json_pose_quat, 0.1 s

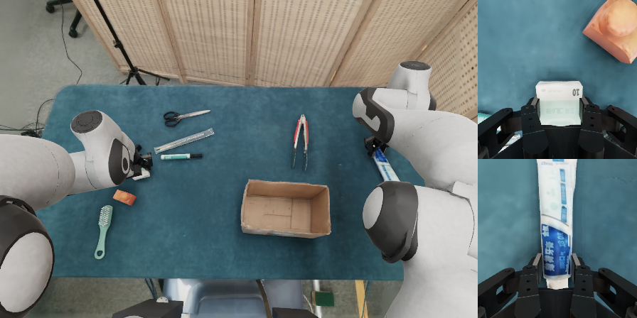R 623 -495 24, -31 -13 -94, -38 93 0, 33. L 501 325 22, 0 0 -100, -33 94 0, 43. Camera 229 -33 852, 37 2 -93, 6 -100 0
{"right": {"position": [0.623, -0.495, 0.024], "rotation": [0.169, 0.188, -0.967, 0.034], "gripper": 0.033}, "left": {"position": [0.501, 0.325, 0.022], "rotation": [0.000, 0.166, -0.986, 0.002], "gripper": 0.043}}

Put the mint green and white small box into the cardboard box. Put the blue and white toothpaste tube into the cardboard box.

{"right": {"position": [0.623, -0.495, 0.038], "gripper": 0.000}, "left": {"position": [0.502, 0.325, 0.036], "rotation": [0.004, 0.167, -0.986, 0.001], "gripper": 0.003}}
